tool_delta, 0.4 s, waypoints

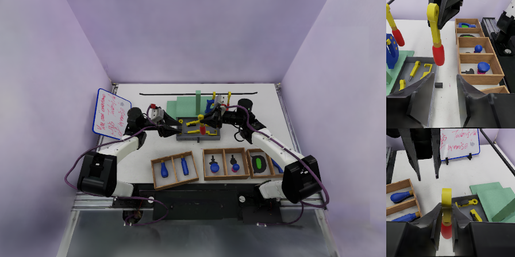R 37 691 466, -97 11 21, 21 -3 98, 12. L -72 722 442, 100 0 3, 3 -1 -100, 34. Camera 950, -1 86 52, 100 1 0

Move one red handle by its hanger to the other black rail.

R496478531519499502488 L500500500500500500499
